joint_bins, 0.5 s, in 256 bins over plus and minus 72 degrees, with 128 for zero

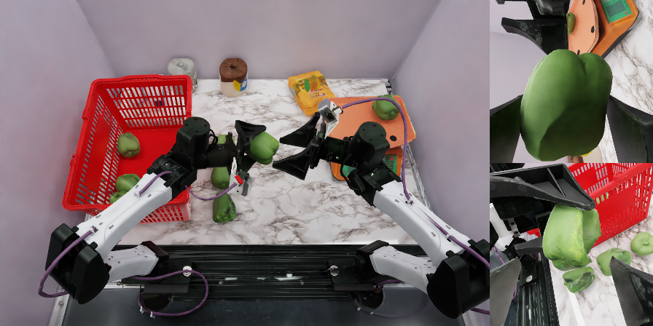R joints 23 62 43 22 -51 24, 240 -49 318, 28 96 3, 89 -25 -38, 103. L joints -36 68 53 -1 42 81, 261 8 301, 17 -96 -22, -37 14 -92, 87. Camera -159 45 959, 49 0 -87, 0 -100 0

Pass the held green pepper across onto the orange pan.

142 142 131 136 139 126 255 128 128 128 128 128 128 113
